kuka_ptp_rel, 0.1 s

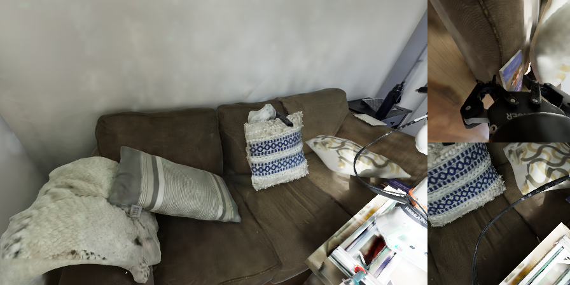R joints -71 81 -30 -97 122 106 -68, 32 -568 197, 69 -37 -62, 55 -29 79, 75. Camera 56 706 986, 71 -43 -56, -50 -87 4

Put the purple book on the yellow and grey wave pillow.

PTP_REL {A1 -0.21, A2 0.18, A3 0.45, A4 0.65, A5 -0.09, A6 0.60, A7 0.08}
GRIP(74.5)
